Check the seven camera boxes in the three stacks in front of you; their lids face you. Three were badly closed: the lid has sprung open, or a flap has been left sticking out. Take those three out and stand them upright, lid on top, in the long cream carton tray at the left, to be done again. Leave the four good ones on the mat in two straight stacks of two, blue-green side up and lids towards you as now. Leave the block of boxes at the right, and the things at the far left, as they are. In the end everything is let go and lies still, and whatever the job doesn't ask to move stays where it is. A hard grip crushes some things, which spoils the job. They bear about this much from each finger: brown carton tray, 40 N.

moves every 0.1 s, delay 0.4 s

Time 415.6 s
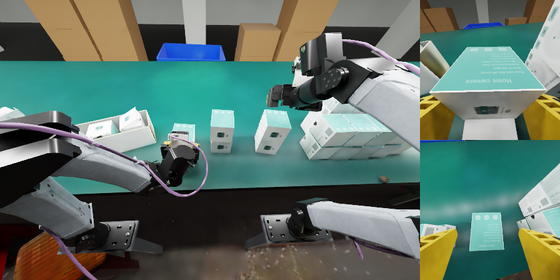C550 R564575357516571568598495482092 L472615344502531595600505496085

L443444493483499497490
L437445491482500496490
R498500501 L434446488483501496490
R498500501 L433450487483503497490
L434453485484505497490
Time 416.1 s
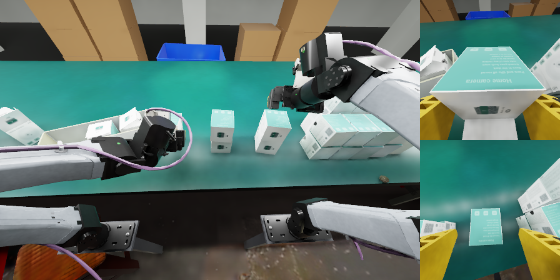C550 R565576355516574566598495481092 L460598344502546589600502497085

L433456485484506497490
L435458484485507496490
L435462485485506496490
L436470487483506497490
L436479486480505497490
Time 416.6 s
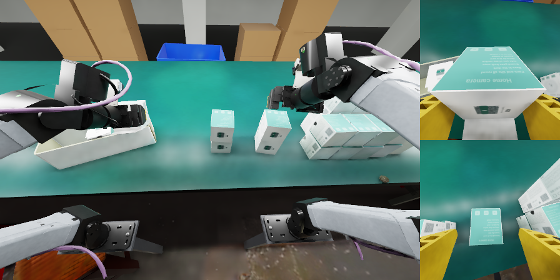C550 R564576355516574565598495482092 L426579344496566575599495510085

L435484485479504497490
L435494485477500497490
L435503484474496497490
L449513486474495497490
L459520485474494498490
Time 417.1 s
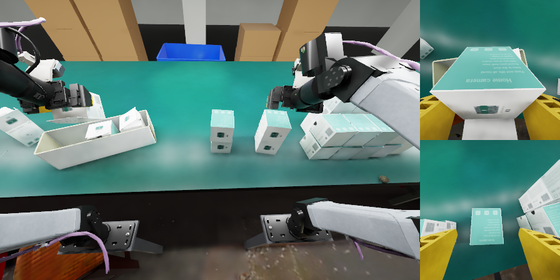C550 R564576355515574565598496482092 L390570343491584554597495524084

L475521483478495499490
L483517483481495500490
L490508485486496500490
L493502488490497500490
L496495489494497500490
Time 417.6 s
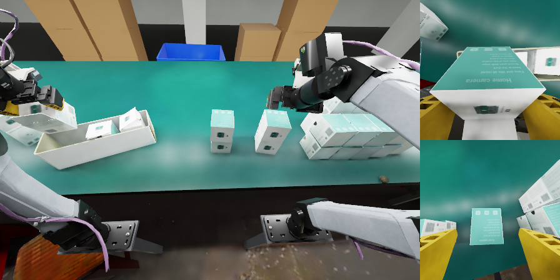C550 R564576355515574565598496482092 L365577344491596526594500534084

L500490488497498500490
L502487487
L502487488
L502487488
L503486488
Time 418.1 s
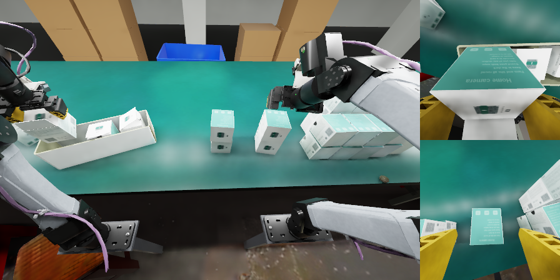C550 R564576355515574565598496482092 L360587344491599509593506536084

L502488489
L502491490
L502494492
L502495495
L501495498
